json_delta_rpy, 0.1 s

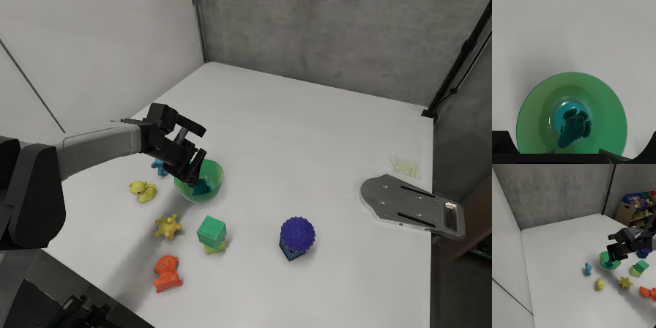R 573 81 107, 52 -17 -84, -24 -97 5, 52. Camera 224 -302 668, 61 33 -72, 45 -89 -3

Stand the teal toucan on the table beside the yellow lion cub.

{"arm": {"position": {"x": 6.6, "y": -0.9, "z": -8.3}, "rotation": {"roll": 0.1, "pitch": -0.1, "yaw": 0.0}}}
